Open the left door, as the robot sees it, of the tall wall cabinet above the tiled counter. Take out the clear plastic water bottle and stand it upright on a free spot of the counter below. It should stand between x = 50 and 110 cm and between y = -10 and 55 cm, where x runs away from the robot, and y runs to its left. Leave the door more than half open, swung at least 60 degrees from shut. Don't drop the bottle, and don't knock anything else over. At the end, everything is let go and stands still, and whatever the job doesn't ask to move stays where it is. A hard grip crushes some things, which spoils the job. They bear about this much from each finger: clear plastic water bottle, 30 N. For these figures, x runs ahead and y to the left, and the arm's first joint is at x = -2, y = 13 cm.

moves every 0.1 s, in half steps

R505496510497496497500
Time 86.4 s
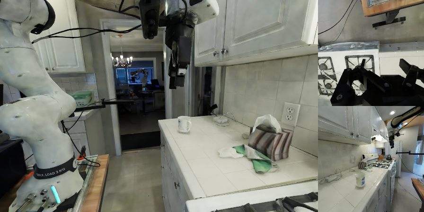C513 R515514334490598484493515599089e402446353

R510492519495492493500
R519486536491486486500
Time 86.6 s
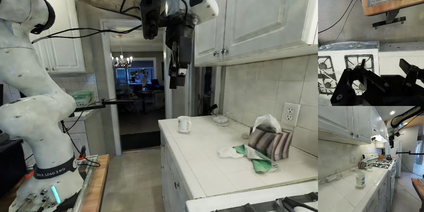C513 R516513336491598483491516598089e402446354

R527480548487480481500
R532470563480474474500
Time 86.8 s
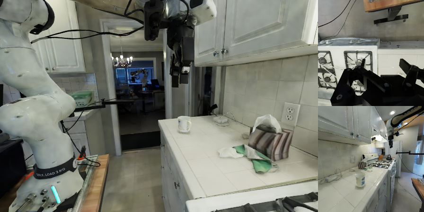C513 R519512340496598481487519597089e401446354

R535464576477470469500
R538460584475466465500
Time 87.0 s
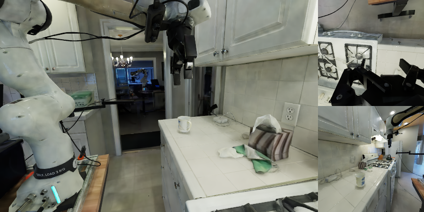C513 R522510346505597475480525595089e399446355

R538460590475464462500
R540460588475464462500
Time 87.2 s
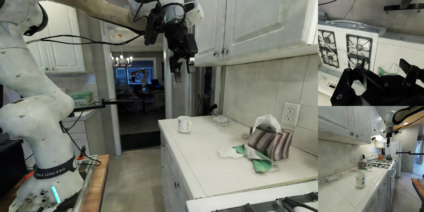C513 R526507353516594471474533591089e397447355

R539460585475464462500
R541460587474464463500
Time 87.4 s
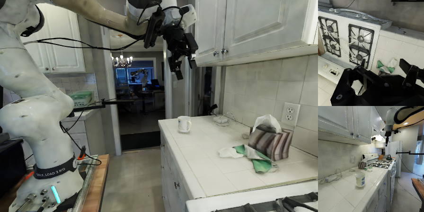C513 R530504361527590467468541586089e394447356

R541460587474464463500
R542460588475464462500
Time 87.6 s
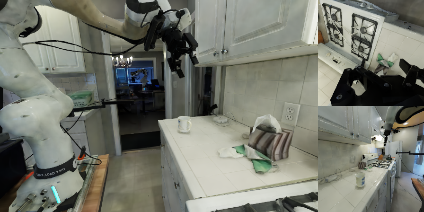C513 R533501368538585465464549579089e393447356

R544460589476464463500
R544460587476464463500
